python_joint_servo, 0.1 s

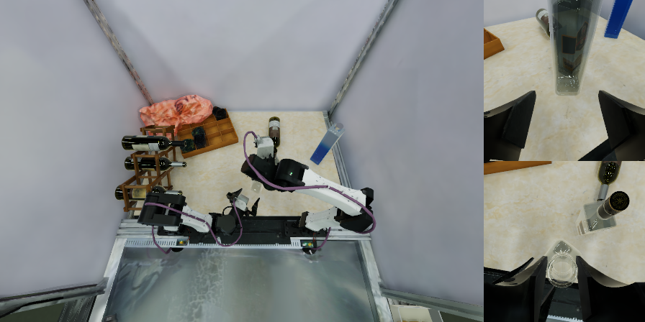R joints 70 76 88 -71 43 47, 192 -77 297, 75 13 -65, 17 -99 0, 37. L joints -94 94 25 67 -65 -3, 127 -35 150, 87 -49 -2, -49 -87 3, 86. Camera -140 -20 973, 47 2 -88, 1 -100 -2
right.servo_j([1.226, 1.323, 1.543, -1.242, 0.748, 0.829])
right.gripper.move(0.037)
left.servo_j([-1.647, 1.641, 0.442, 1.161, -1.142, -0.051])
left.gripper.move(0.086)

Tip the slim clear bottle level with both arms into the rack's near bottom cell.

right.servo_j([1.228, 1.327, 1.543, -1.245, 0.750, 0.836])
right.gripper.move(0.000)
left.servo_j([-1.647, 1.710, 0.480, 1.223, -1.134, -0.009])
left.gripper.move(0.087)
